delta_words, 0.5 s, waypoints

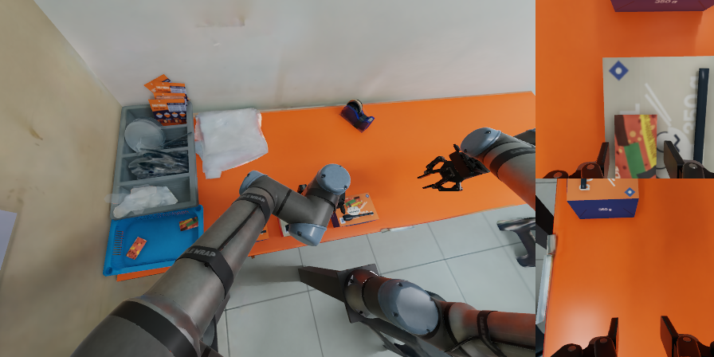R 677 633 274, -34 94 -6, -17 0 98, 41. L 192 700 170, 0 100 0, 19 0 -98, 52. Camera 777, 8 92 39, 100 -9 0

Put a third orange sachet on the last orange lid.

R right 0 close 1 L left 1 up 20 tipaway 0 open 1
